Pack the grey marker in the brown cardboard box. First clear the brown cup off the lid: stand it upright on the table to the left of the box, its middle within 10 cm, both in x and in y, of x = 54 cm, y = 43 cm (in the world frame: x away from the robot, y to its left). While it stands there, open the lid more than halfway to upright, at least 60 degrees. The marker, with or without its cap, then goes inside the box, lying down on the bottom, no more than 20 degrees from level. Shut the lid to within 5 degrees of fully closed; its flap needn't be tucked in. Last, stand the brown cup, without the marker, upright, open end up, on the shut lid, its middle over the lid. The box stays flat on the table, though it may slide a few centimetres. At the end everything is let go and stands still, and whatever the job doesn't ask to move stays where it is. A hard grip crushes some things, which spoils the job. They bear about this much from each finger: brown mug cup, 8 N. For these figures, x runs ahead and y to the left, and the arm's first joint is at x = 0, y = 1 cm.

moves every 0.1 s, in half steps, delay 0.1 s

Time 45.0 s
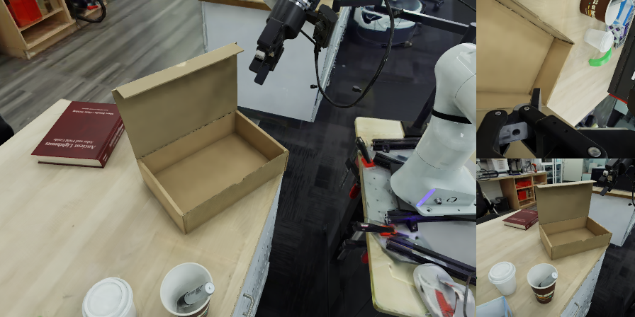C546 R509592392454566441482428433088e645510392

R493520418516498476500
R486524420516498476500
R478526417517496474500
R468530416517496474500
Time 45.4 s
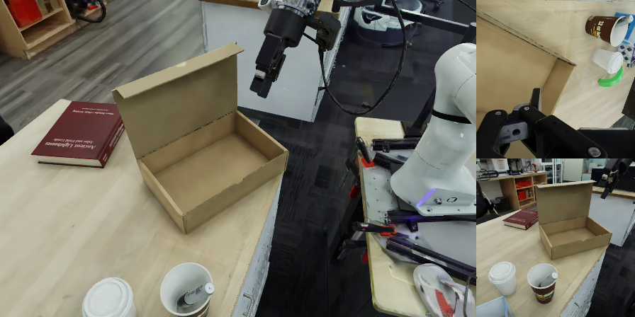C546 R510594378464576446477436426088e645510389

R458532415517496474500
R458526440512498481500
R455528439511498480500
R454530435511498478500
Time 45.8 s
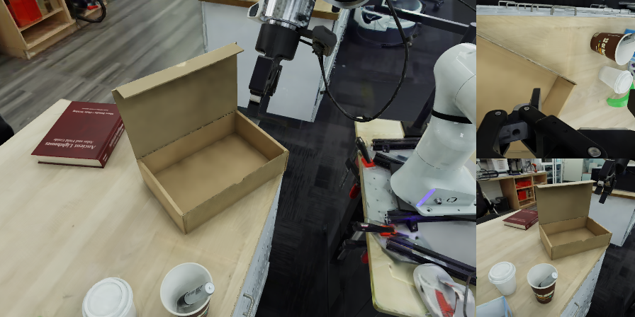C546 R508597366474583451474445420088e639508386

R452532421514498477500
R459528432511498480500
R458528428511498478500
R459530426512496477500
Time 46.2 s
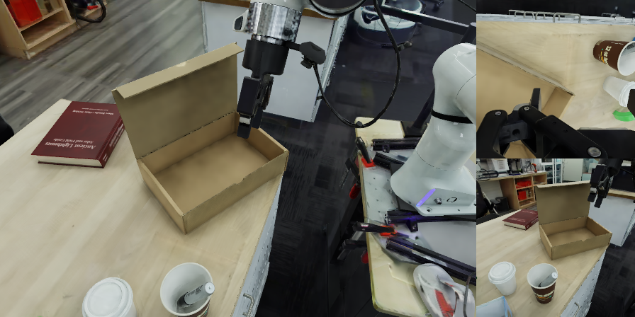C546 R504600357481588457472453416088e631508384

R458532415513496473500
R463528431507496477500
R461530426508496475500
R461532424511496474500
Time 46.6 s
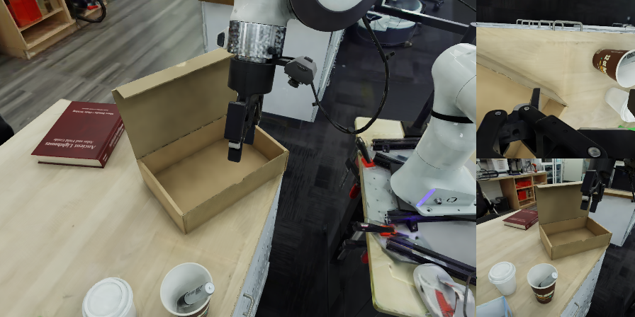C546 R501602346490592463471461412088e622508381

R459534413513496473500
R463530427509496478500
R462532423510496476500
R463534421512496475500
